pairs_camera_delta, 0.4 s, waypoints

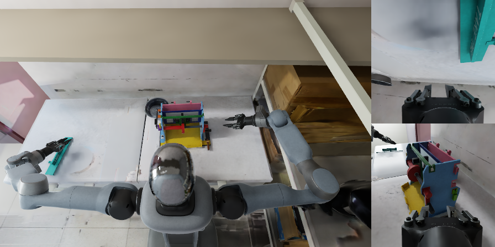R 238 -5 1151, -77 6 63, 36 -78 52, 39. L -753 102 1235, 37 -42 83, -93 -22 30, 30. Camera 1177, -1 -56 -83

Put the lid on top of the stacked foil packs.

R: grip=+1 | L: position x=-87 y=+120 z=-24 rotation rx=-3.2 ry=-6.8 rz=-11.1 grip=-1
